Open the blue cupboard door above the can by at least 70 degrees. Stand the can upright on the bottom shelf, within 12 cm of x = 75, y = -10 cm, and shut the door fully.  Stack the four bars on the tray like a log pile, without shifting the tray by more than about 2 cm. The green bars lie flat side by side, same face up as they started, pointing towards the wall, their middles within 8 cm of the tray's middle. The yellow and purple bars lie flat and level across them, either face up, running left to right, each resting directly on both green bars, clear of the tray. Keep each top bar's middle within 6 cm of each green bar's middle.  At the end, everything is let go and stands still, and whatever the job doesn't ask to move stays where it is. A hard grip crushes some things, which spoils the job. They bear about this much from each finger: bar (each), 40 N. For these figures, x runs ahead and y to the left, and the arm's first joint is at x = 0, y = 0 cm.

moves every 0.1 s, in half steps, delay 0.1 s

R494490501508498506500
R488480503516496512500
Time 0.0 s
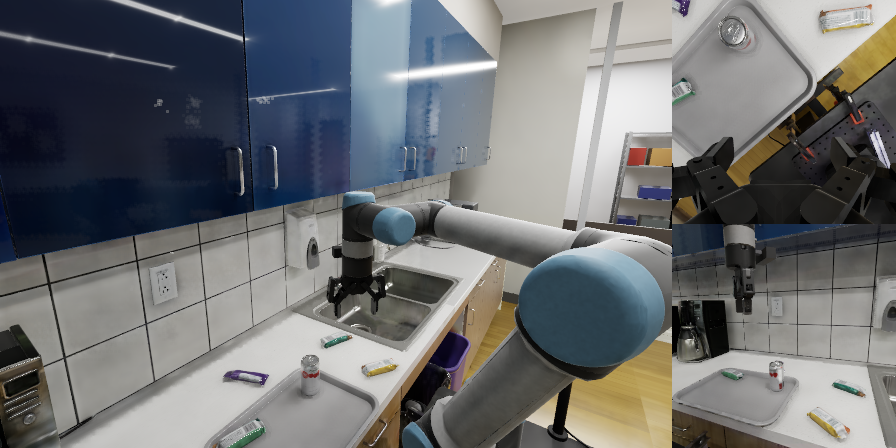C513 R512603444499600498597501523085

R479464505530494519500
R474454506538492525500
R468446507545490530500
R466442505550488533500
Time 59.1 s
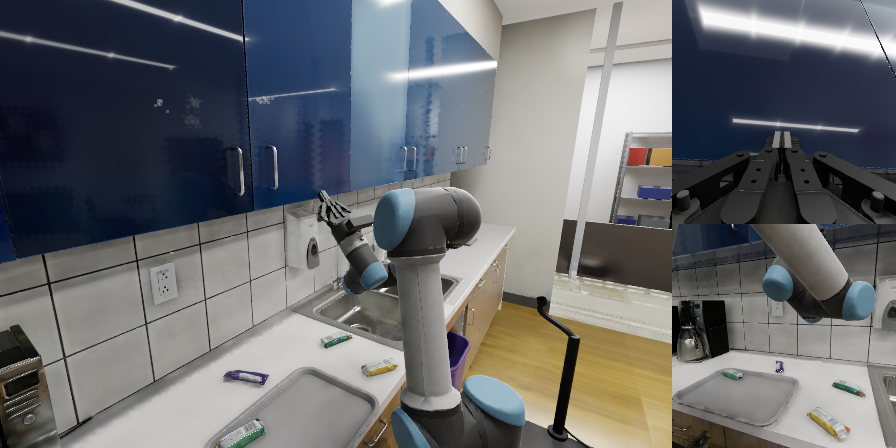C513 R489533503450430550571500571001

R517500490500500500540
R515502489500500500540
R515502489500500500540
R514502491502500501540
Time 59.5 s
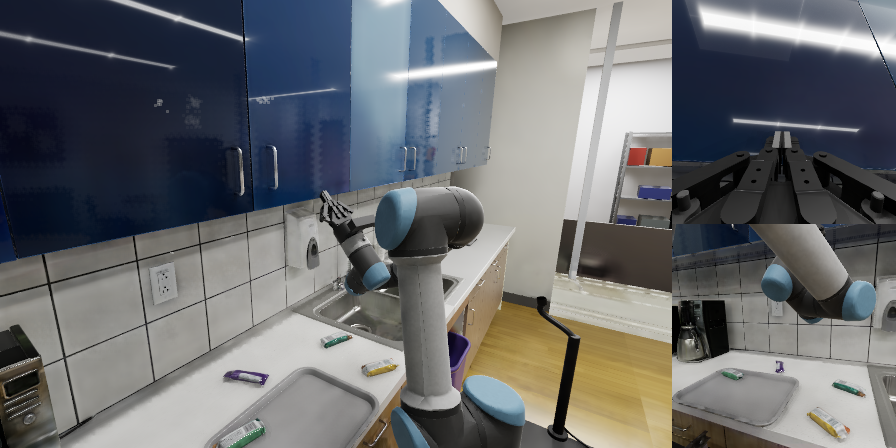C513 R490533502450430550571500571006

R514502491502502501540
R513502492502502501540
R513502492500502500540
R513502492500502500540
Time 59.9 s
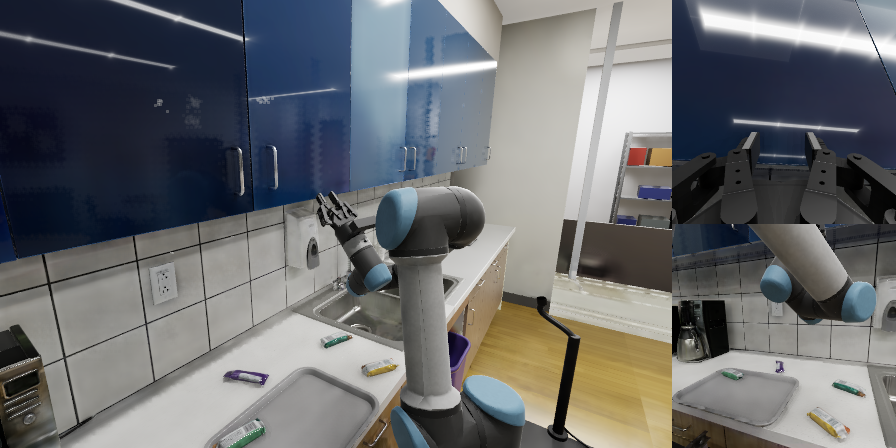C513 R491534501450430550571500571044

R513502492500500500538
R512502494500500500526
R512502494502500501512
R510502493
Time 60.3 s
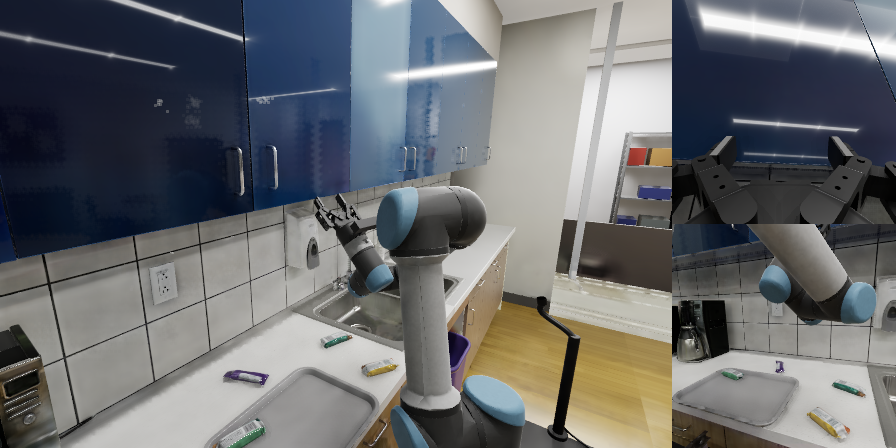C513 R492534500450430550571500571082

R510502493
R510502493
R512502494
R512502494
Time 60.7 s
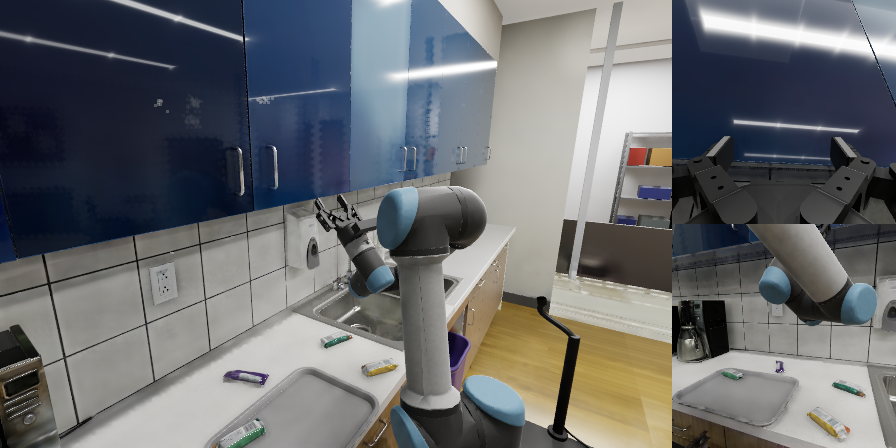C513 R493535500450429550570500571085

R509502494
R508500496
R505500496
R505498496
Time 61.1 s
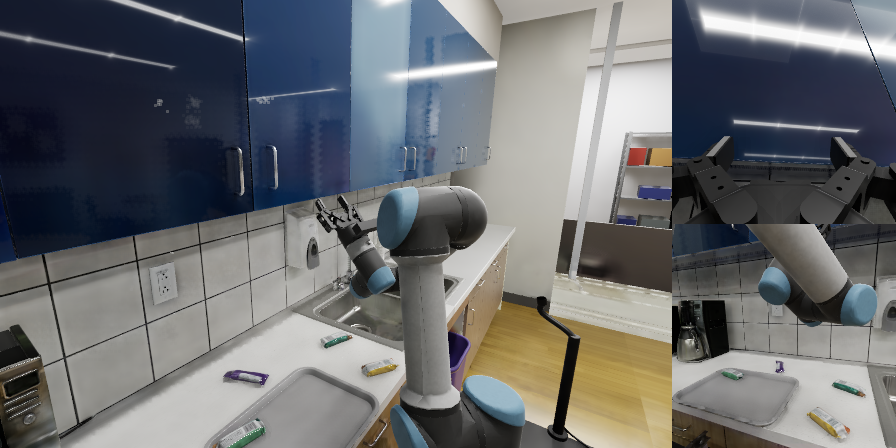C513 R493535500450429550570500571085

R505498496
R505498496
R504498498
hold
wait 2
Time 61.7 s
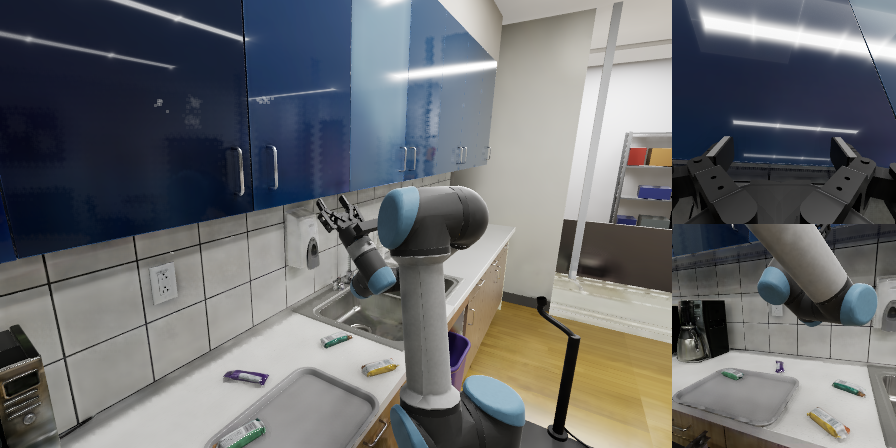C513 R494535499450429550571500571085

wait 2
R496504502497500498500
R490510503493502493500
R481520506486502485500
R468536507478504476500
R455554507467502467500
R445576505460502456500
